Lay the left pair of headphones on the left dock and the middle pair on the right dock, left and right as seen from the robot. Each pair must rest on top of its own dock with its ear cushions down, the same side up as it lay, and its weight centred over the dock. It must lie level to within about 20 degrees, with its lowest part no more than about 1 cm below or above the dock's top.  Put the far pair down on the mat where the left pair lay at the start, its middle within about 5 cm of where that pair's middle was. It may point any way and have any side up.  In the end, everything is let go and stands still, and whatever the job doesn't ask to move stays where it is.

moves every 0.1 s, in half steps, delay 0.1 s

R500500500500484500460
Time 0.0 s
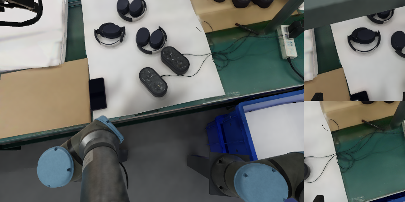C574 R592583319503589546600500494087 L413580332505587548600498492087

R498500501500468500460
R500500500502472499460
R498498501502488499460
R500498500500500500474
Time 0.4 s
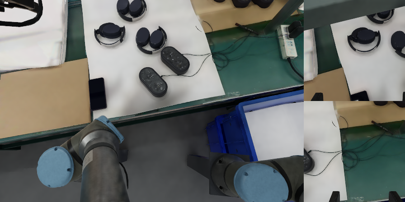C574 R592583319497588547600499507042 L413580332505587548600498492087

R498500501500500500484
R500500500500500500493
hold
hold
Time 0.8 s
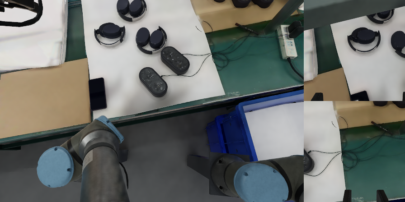C574 R592583319498588547600499507031 L413580332505587548600498492087

hold
R493504511500498500500
R473518537500490500500
R444542574500478500500
R410572605499466498500
R381598626499458498500
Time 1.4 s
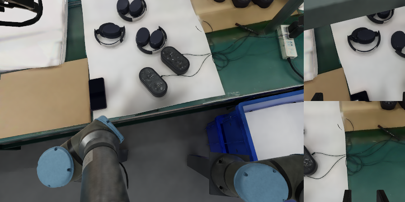C574 R584589330492588546598499518031 L413580332505587548600498492087

R355622632499452498500
R333644624499448498500
R319662604499444498500
R313672581500444500500
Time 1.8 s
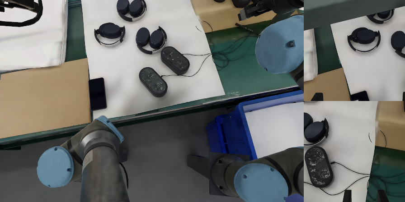C574 R551617355478589540586498551031 L413580332505587548600498492087

R319676556502444499500
R330670529502448499500
R351656507502452499500
R378632492501460502500
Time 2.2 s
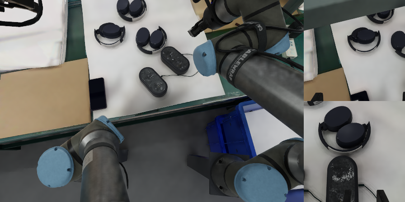C574 R525644360467588533568497573031 L413580332505587548600498492087

R409602486501470502500
R446564487500482500500
R475530492500492500500
R493508498
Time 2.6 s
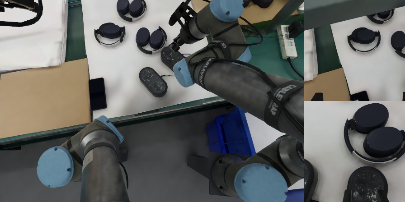C574 R513657359463588529557497582031 L413580332505587548600498492087

hold
hold
hold
R483512508499494498500
R444542529500478497500
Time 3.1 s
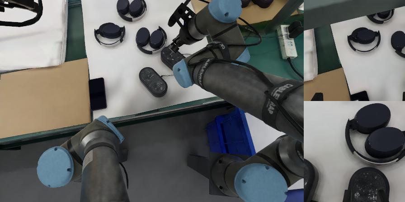C574 R512658359462588529556497583031 L413580332505587548600498492087

R396584556500460497500
R369618567502448499500
R374626557500450500500
R411598536501464502500
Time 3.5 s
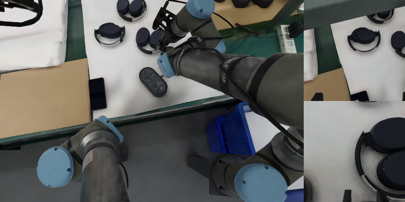C574 R492676369457589517532497595031 L413580332505587548600498492087

R457550517501484502500
R488514504
hold
hold
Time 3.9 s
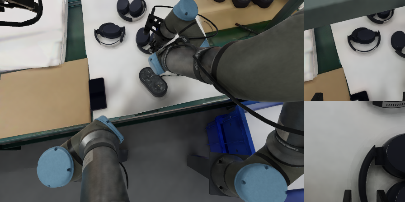C574 R487682371455588515525496597031 L413580332505587548600498492087

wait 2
R494510502
R488520504
R485528507
R485528507499498498500
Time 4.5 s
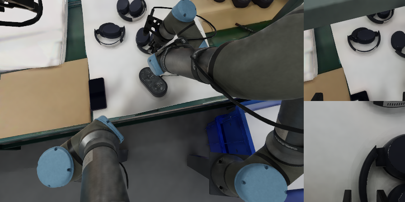C574 R485685371455588515525496597031 L413580332505587548600498492087

R488522504
R488522504
R487524506
R483528508
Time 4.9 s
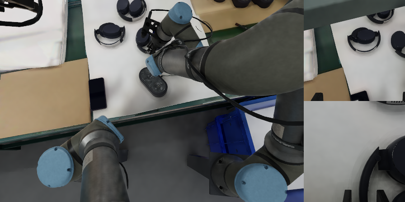C574 R483690372456589514524497597031 L413580332505587548600498492087

R484530505
R488522504
R494512502500500500469
R497502503500500500469
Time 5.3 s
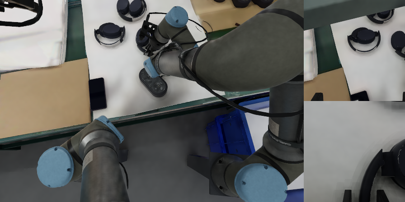C574 R481693373456589514524497597031 L413580332505587548600498492087

R498500501500500500469
R498500501500500500484
R500498500500500500490
R500500500500500500490
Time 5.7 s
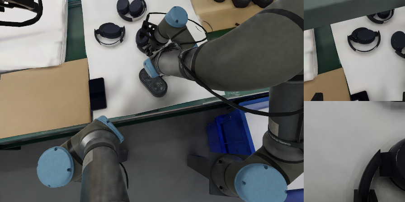C574 R481693373456589514524497597010 L413580332505587548600498492087

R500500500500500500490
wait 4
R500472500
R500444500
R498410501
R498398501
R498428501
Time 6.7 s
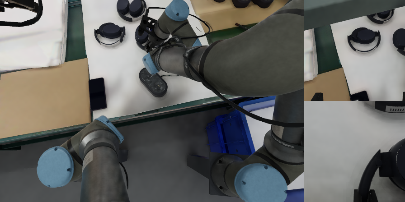C574 R481679373456589514524497597008 L413580332505587548600498492087

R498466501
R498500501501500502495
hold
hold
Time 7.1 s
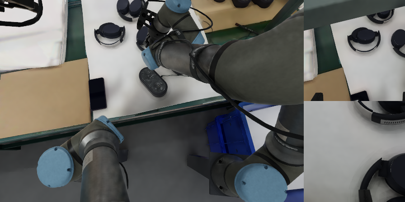C574 R481677373455588514524496597000 L413580332505587548600498492087

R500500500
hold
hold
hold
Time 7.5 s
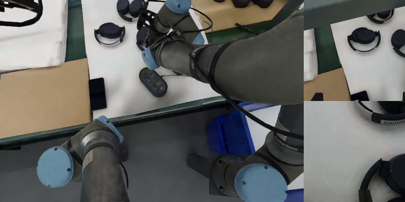C574 R481677373455588514524497597000 L413580332505587548600498492087

R501504502500504500531
R503508500500508500531
R506510498500512500531
R505510496500510500519
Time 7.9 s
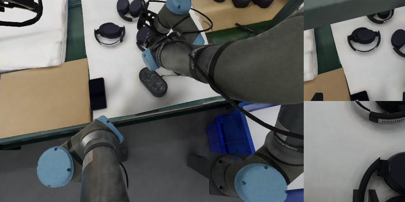C574 R481678373456588516529497596028 L413580332505587548600498492087

R503510497500510500506
R502508499502508499500
R503508497500506500500
R503506497500504500500
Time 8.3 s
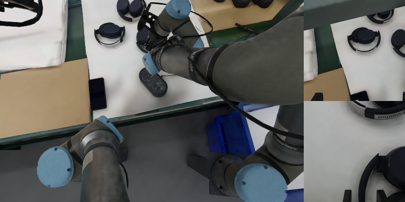C574 R482679373457588519533496594031 L413580332505587548600498492087

R502504499500506500500
R504506499500506500500
R503506497500506500500
R504506499
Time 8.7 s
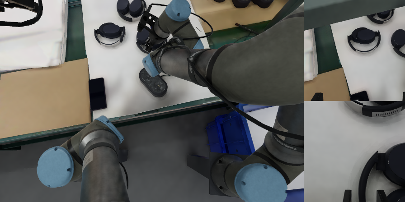C574 R482680373457588520536496593031 L413580332505587548600498492087

R504506499500506500500
R503506500
R502506499502506499500
R502506499502506499500
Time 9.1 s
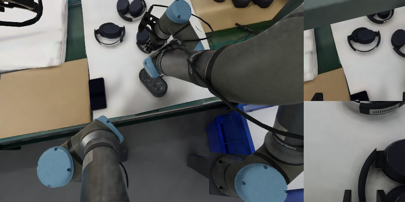C574 R483681373458588521539496592031 L413580332505587548600498492087

R503506497500506500500
R503506497500506500500
R502506499
R502504499
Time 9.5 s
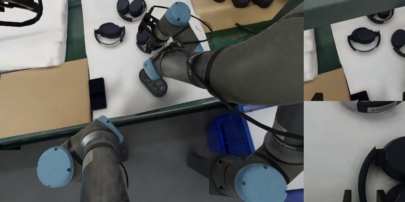C574 R483682372459588523542496591031 L413580332505587548600498492087

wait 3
R494510502
R491522505
R486530508498502501500
R486530508
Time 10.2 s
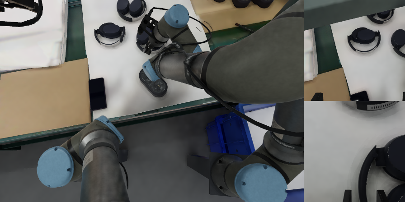C574 R482686373459588523543496590031 L413580332505587548600498492087

R489522506
R488522504
R487524506
R483530508
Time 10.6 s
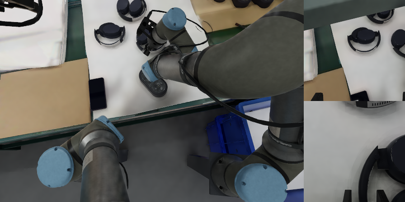C574 R480690374459588523543497590031 L413580332505587548600498492087

R486530508
R489522506
R494512505500500500469
R497502503500500500469
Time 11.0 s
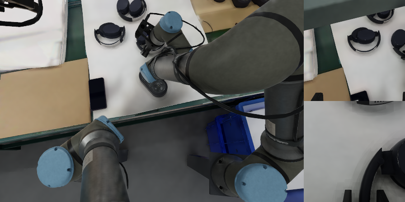C574 R478694375459588523543497590023 L413580332505587548600498492087

R498500501500500500469
R500500500499500498484
R500500500500500500490
R500500500500500500490
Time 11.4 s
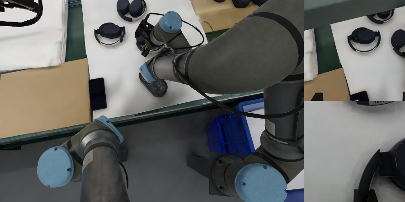C574 R478694375459588522543497590010 L413580332505587548600498492087

R500500500500500500490
hold
hold
hold
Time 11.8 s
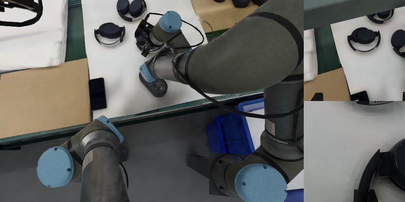C574 R478694375459588522543497590011 L413580332505587548600498492087

hold
R507472502
R514446502
R531430506
R546438509
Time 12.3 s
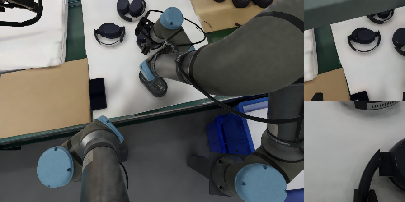C574 R480687375459588522543497590011 L413580332505587548600498492087

R554444513
R556444512
R533464506
R515484503
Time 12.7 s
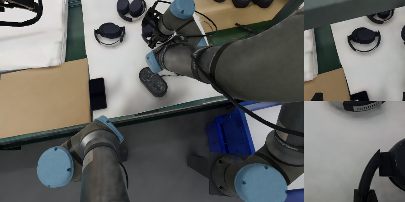C574 R489678377459588522543497590010 L413580332505587548600498492087

hold
hold
R502500493500504500490
R509502472499512498490
R520504445500524497490
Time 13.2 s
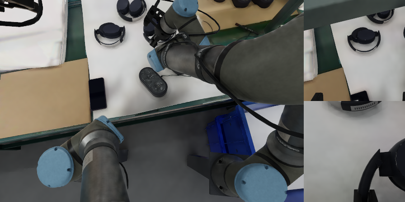C574 R489678376460589523545497589010 L413580332505587548600498492087

R531504421500534497490
R543502409502542499490
R548500407500544500490
R549498414501542502490
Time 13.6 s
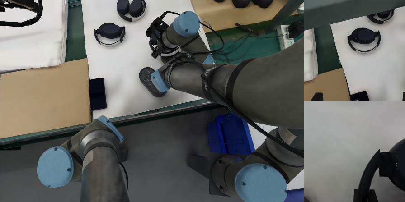C574 R496679360468589532565496576010 L413580332505587548600498492087

R544498431503534503490
R532496454504522502490
R515496480503510500490
R503496495
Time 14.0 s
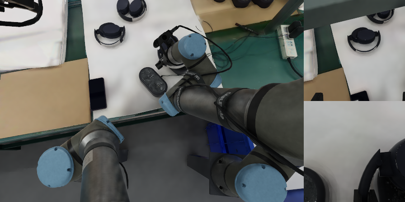C574 R503679351473588538576496564011 L413580332505587548600498492087

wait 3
R498500501
R498504501
R498506501
R500506500
R500506500
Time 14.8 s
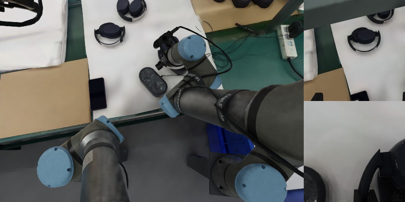C574 R503679351473588538577496564011 L413580332505587548600498492087

R500506500
R500508500500500503490
R500508500
R501508502
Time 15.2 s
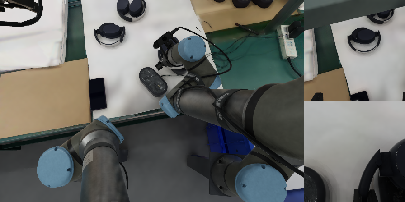C574 R502680351472588538577497564011 L413580332505587548600498492087

R501508502
R501508502
R500506500
hold
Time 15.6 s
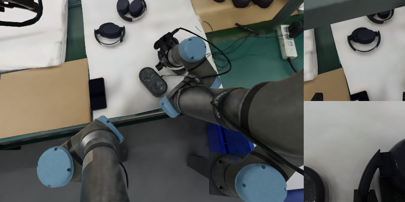C574 R502681351472588538577497564011 L413580332505587548600498492087

hold
hold
hold
R502502499500500500521
R500502500500500500521
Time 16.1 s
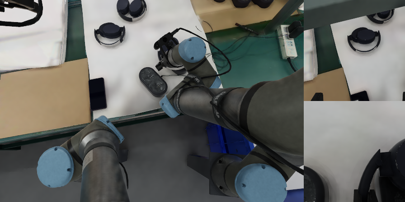C574 R502682351472588538577497564011 L413580332505587548600498492087

R500500500500500500521
R500500500500500500512
hold
hold
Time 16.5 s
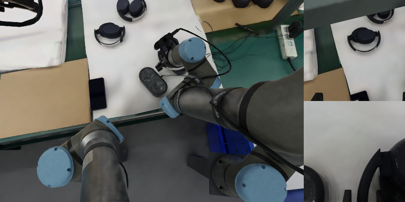C574 R502682351472588538577497564031 L413580332505587548600498492087

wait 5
R500470500
R502440499499500498500
R491418505
R479422512
R480452511
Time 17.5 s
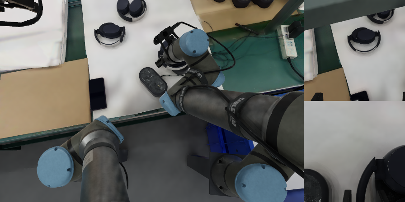C574 R501670351472588538577497564031 L413580332505587548600498492087

R491480505
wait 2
R494502502
R480502513
R457502529497502497500
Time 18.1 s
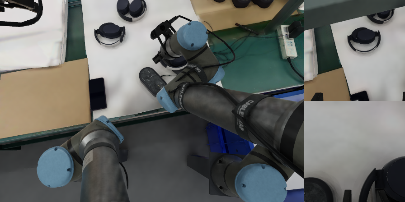C574 R499667353472588538577497564031 L413580332505587548600498492087

R435502547496502495500
R415502558495502494500
R400506567493502495500
R384508573493504495500
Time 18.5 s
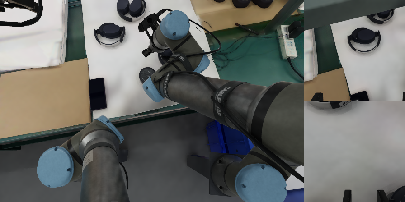C574 R483668364476590535577496563031 L413580332505587548600498492087

R374512576492506493500
R364514573494506492500
R361518570492504491500
R361522563494504492500
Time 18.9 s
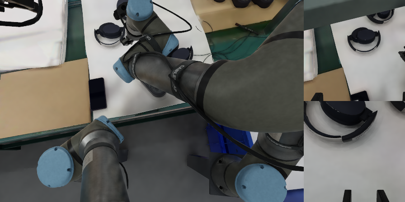C574 R462670376480593532579495561031 L413580332505587548600498492087

R363524556492504491500
R367528548494506492500
R375530539494506492500
R386532530495506491500
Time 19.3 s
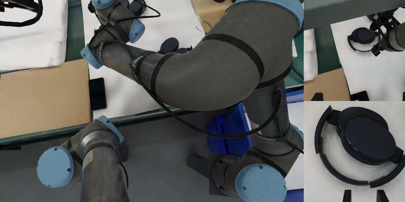C574 R435675386487595529581494558031 L413580332505587548600498492087

R399530522495504491500
R412528515497502493500
R428526509498502494500
R440524505498502494500
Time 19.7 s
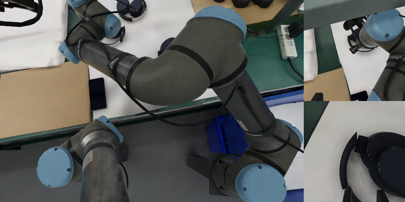C574 R421679389491596527582492557031 L413580332505587548600498492087

R458518503
R474512500
R490506500
R497504500
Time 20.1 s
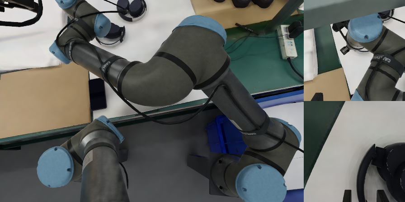C574 R415681389493596527582491557031 L413580332505587548600498492087

hold
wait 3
R498514501
R497524505499502498500
R496534508
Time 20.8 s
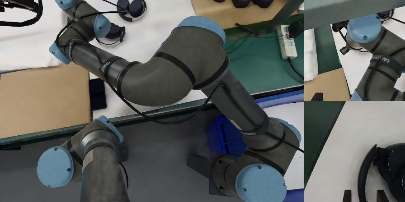C574 R415683389493596526582490556031 L413580332505587548600498492087

R498532510
R501526507
R500524510
R499526511
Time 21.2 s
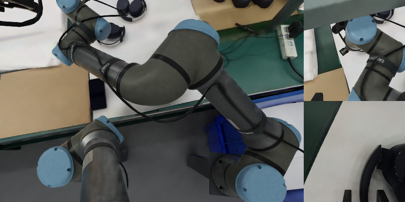C574 R414688390494596526582490556031 L413580332505587548600498492087

R499532511
R499532511
R499524508
R499514506500500500469
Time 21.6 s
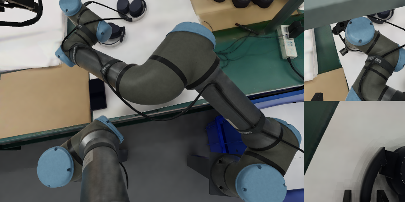C574 R414693392494596526582490556031 L413580332505587548600498492087

R500504503500500500469
R501500502500500500469
R501500502500500500484
R501500502500500500490
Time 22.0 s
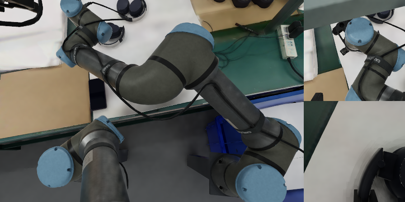C574 R414694392494596526582490556010 L413580332505587548600498492087

R501500502500500500490
R501500502500500500490
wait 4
R503472495
R508446491
R518430475
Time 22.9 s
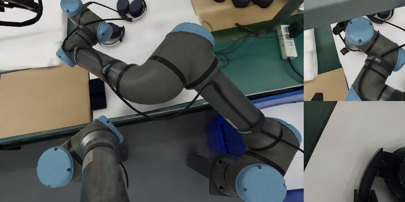C574 R415690392494596526582490556010 L413580332505587548600498492087

R525434464
R532440457
R530440458
R517460471
